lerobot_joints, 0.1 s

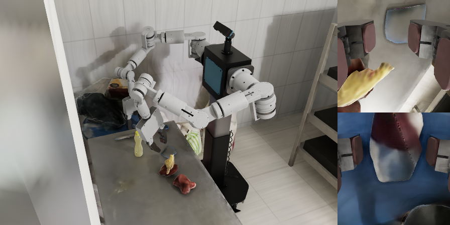R joints -3 73 -21 -56 101 71 -74, 535 -308 -143, -1 0 -100, 94 33 -1, 92. L joints -162 -94 125 -53 -60 124 11, 509 226 102, -31 -19 -93, -79 -50 36, 53. Camera 909 1477 1232, -28 -78 -56, -94 34 0
{"right_j1.pos": -2.7, "right_j2.pos": 72.8, "right_j3.pos": -21.2, "right_j4.pos": -56.3, "right_j5.pos": 100.9, "right_j6.pos": 71.2, "right_j7.pos": -73.8, "right_grip.pos": 92, "left_j1.pos": -161.9, "left_j2.pos": -94.0, "left_j3.pos": 124.6, "left_j4.pos": -53.0, "left_j5.pos": -59.5, "left_j6.pos": 123.5, "left_j7.pos": 10.6, "left_grip.pos": 52}

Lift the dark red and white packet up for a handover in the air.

{"right_j1.pos": -2.5, "right_j2.pos": 73.4, "right_j3.pos": -21.2, "right_j4.pos": -56.9, "right_j5.pos": 100.7, "right_j6.pos": 71.5, "right_j7.pos": -74.5, "right_grip.pos": 90, "left_j1.pos": -161.7, "left_j2.pos": -94.1, "left_j3.pos": 124.6, "left_j4.pos": -53.0, "left_j5.pos": -59.6, "left_j6.pos": 123.4, "left_j7.pos": 10.9, "left_grip.pos": 52}
